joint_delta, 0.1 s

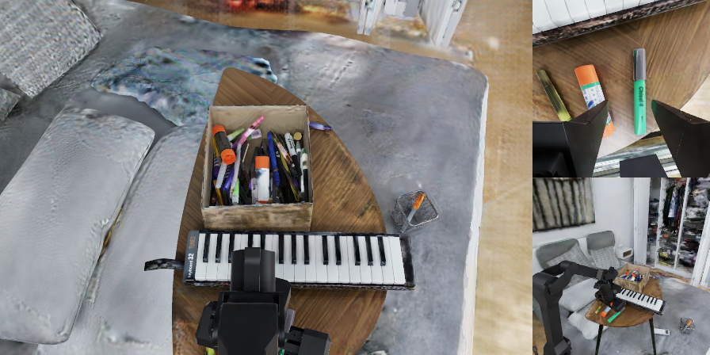R joints 7 99 63 -43 7 15, 341 20 52, 21 -9 -97, -16 -99 6, 50. Camera 152 -6 802, 55 8 -83, 13 -99 -1

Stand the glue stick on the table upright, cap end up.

R517630687301457443499
